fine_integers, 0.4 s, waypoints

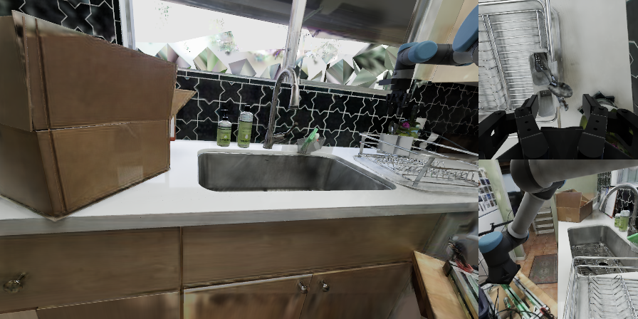R 783 -183 495, -3 -11 -99, 100 -10 -2, 56. Camera -173 650 511, 94 -7 -33, -4 -99 10
78324,-18277,49543,22766,20662,-1524,5586

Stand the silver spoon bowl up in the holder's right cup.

78307,-18948,43639,23260,21259,-2837,5570
